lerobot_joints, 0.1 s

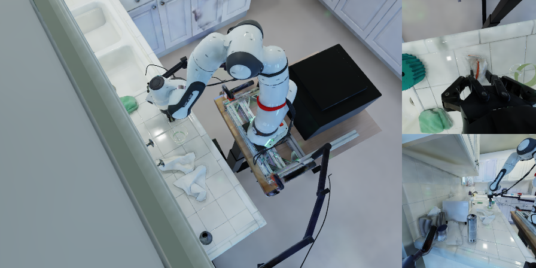R joints -58 19 19 -136 -15 150 -21, 382 -298 30, -9 2 -100, 11 99 1, 42. Camera 523 327 1351, -17 -33 -93, -89 46 0
{"j1.pos": -58.1, "j2.pos": 19.1, "j3.pos": 19.1, "j4.pos": -135.9, "j5.pos": -15.1, "j6.pos": 149.8, "j7.pos": -20.9, "grip.pos": 47}

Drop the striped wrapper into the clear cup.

{"j1.pos": -56.9, "j2.pos": 8.6, "j3.pos": 20.5, "j4.pos": -139.2, "j5.pos": -13.6, "j6.pos": 146.1, "j7.pos": -15.0, "grip.pos": 1}
